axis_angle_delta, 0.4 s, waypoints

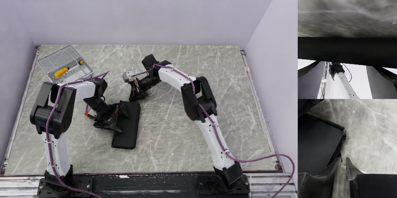R 391 63 19, -30 81 -51, 95 31 -6, 9. L 254 96 35, -28 -52 -81, 92 -39 -6, 70. Camera -167 25 960, 51 -4 -86, -2 -100 4

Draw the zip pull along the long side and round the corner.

right position: 0.2 3.8 0.8; rotation: 0.79 -0.24 0.57 2.9; gripper: 0.0
left position: -0.9 1.4 -2.5; rotation: 0.94 0.33 -0.08 5.2; gripper: 7.0
